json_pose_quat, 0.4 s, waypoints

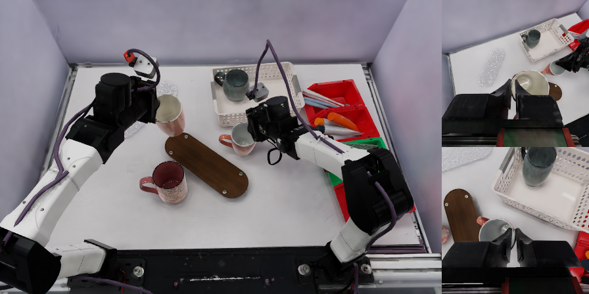R 404 -101 103, 70 42 -58, 50 -87 -2, 8. L 369 166 276, 85 -32 -42, -35 -94 0, 9. Camera -173 2 946, 52 -1 -86, -1 -100 0
{"right": {"position": [0.404, -0.101, 0.103], "rotation": [0.128, -0.860, -0.223, -0.440], "gripper": 0.008}, "left": {"position": [0.369, 0.166, 0.276], "rotation": [0.096, 0.829, -0.149, 0.531], "gripper": 0.009}}

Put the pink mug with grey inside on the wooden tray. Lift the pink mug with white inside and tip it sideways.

{"right": {"position": [0.411, -0.102, 0.097], "rotation": [0.131, -0.867, -0.212, -0.431], "gripper": 0.000}, "left": {"rotation": [0.096, 0.829, -0.149, 0.530], "gripper": 0.000}}
